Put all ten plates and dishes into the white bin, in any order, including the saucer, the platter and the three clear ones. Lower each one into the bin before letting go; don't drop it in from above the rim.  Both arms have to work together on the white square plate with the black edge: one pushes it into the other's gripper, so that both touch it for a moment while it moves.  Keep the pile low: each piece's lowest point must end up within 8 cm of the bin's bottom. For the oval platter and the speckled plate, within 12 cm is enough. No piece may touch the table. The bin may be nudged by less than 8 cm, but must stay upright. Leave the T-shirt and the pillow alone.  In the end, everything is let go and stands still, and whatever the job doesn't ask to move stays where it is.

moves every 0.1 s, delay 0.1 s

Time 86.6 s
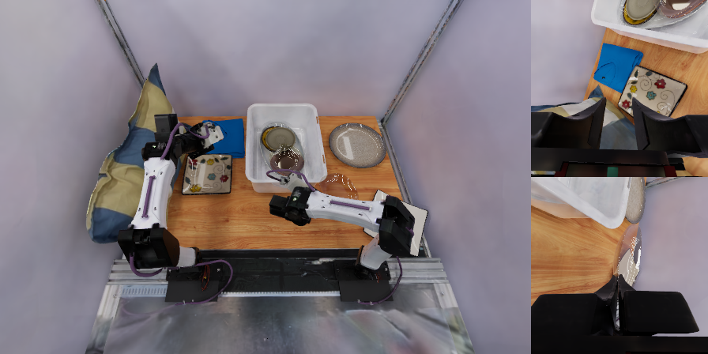C560 R558697351546548575554418519003 L450672391548556568540554426040

R491475514502494499498 L468468501510486497500
R493481511503496500498 L474469501510488498500
R494484509504497502498 L476472502509489498500
R495486508505498503498 L477473503509489499500
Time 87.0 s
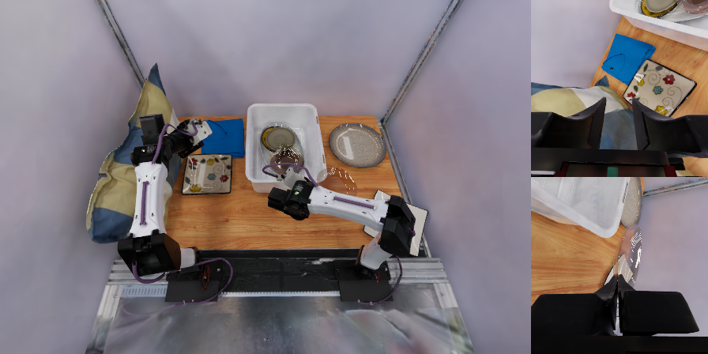C560 R556693353544549576550417524003 L441668390541552575550555434040

R495487507505498503498 L478473503509490499500
R495487507505499504498 L481472502509491500500
R496487507506499504498 L483472502509492501500
R496487506505499504498 L484472502510492501505
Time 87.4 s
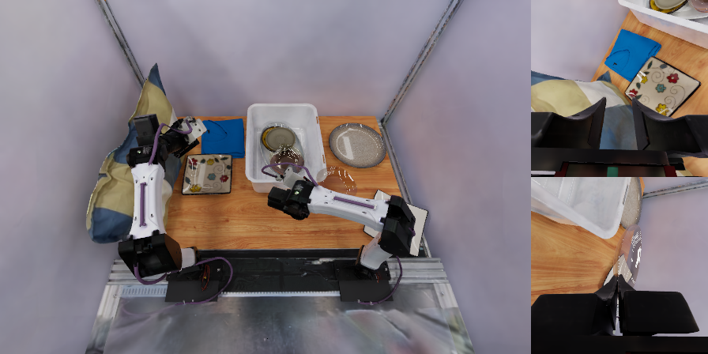C560 R556692354543548576550417525003 L437667390538551577555555437040

R498490505505499503498 L484471502510492501505
R498493503503500501498 L482470502510491501500
R499498501 L482471502510491501500
L485473503509492502500
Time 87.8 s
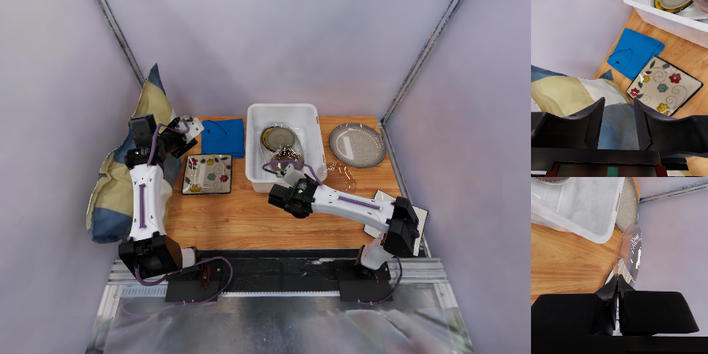C560 R555689355541546579552417521003 L436666390536550579557555439044

R500503500 L487474503509493502500
R500504499 L488475503509494502500
R500504499 L488475503509494503500
R500504499 L488475503508494503500
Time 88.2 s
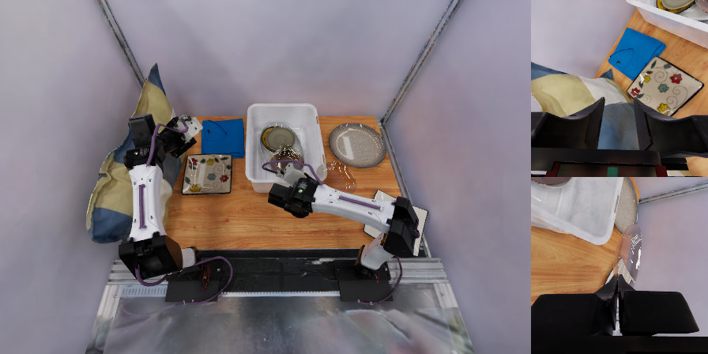C560 R555688355541546579552417521003 L435665390535549580558555440044

R500504499 L488476502508494503500
R500504499 L489477502508495502500
R501503499 L491480502507496502500
R501502499 L495487502504498501500
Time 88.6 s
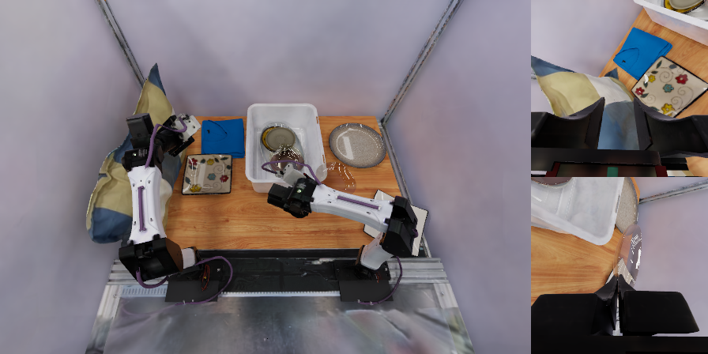C560 R555689356541546579552417521003 L433661390532546583559559445044

L498495502
L500502501
L500506501
L501506501
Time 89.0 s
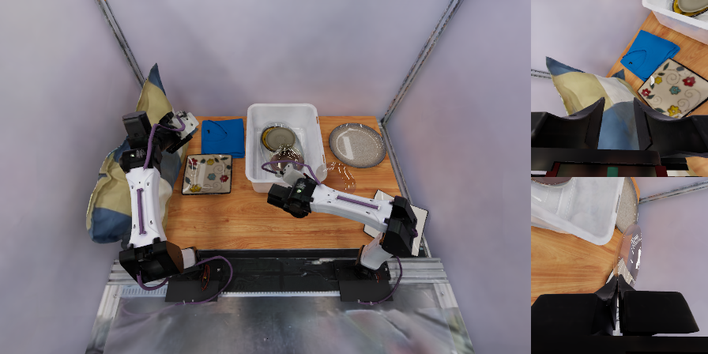C560 R555689355542546579552417521003 L432658391530543585560562448044

L501506501
L501506501
L501506501
L501506500
L501504500
L501503499
L501503499
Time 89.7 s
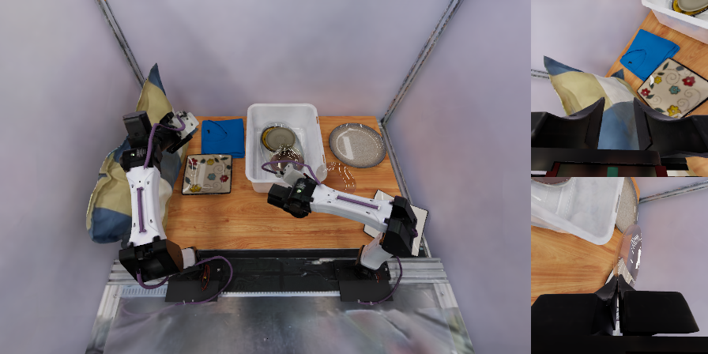C560 R555689355542546579552417521003 L432658391530543585560561448044

L501502499
hold
hold
hold
hold
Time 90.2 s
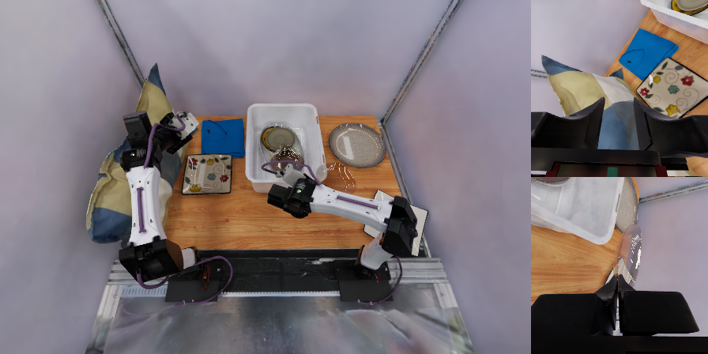C560 R555689355542546579552417521003 L432659391530544585560560447044

hold
R496498503499499500498
R493497506499497500498
R483493515498495501498
R474490523498492502498
R465488532498491504498
R460487535497489506498
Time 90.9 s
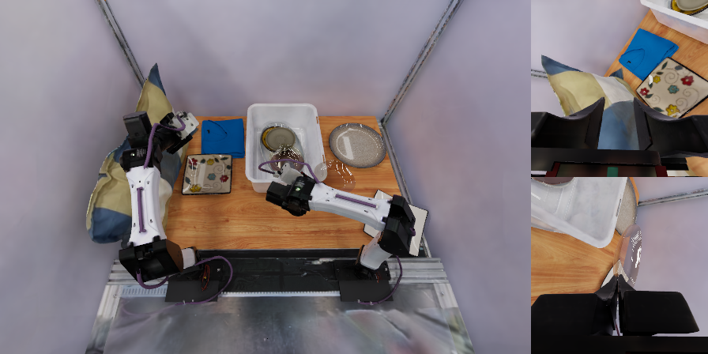C560 R552688359540546579547416525003 L432659391530544585560560447044

R458489537496489506498
R457491539496488507498
R457494540496488508498
R457496541496488508498
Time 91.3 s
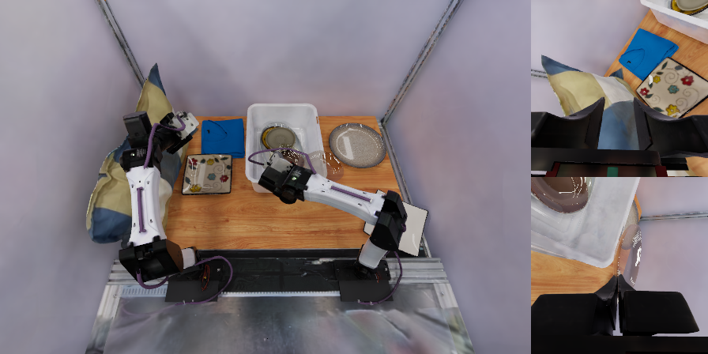C560 R542686369533550580545417533003 L432659391530544585560560447044

R457498541495488509498
R456500542495489510498
R458504542495489511498
R459507542495489512498
